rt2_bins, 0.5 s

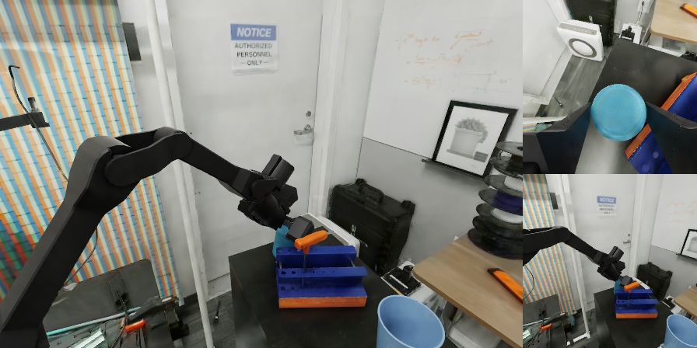R 532 174 75, 55 18 -82, 31 -95 0, 59. Camera 214 -290 511, 42 80 -43, 88 -48 -2

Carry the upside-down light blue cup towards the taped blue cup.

0 123 122 191 127 128 127 96
